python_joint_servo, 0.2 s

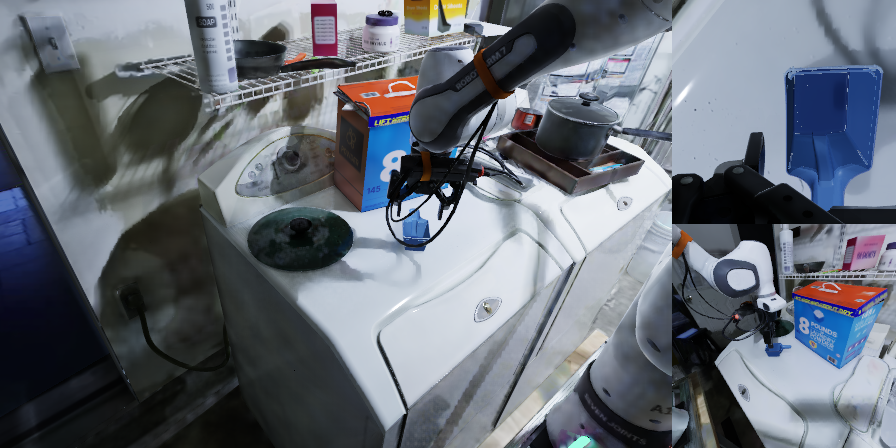R joints 7 -6 -13 -143 -3 137 41, 461 -50 77, 0 0 -100, 70 71 0, 85. Camera 6 527 563, 65 -49 -58, -60 -80 2
arm.servo_j([0.124, -0.100, -0.234, -2.493, -0.046, 2.400, 0.722])
arm.gripper.move(0.085)

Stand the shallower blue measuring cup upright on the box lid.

arm.servo_j([0.126, -0.048, -0.235, -2.502, -0.035, 2.456, 0.712])
arm.gripper.move(0.084)
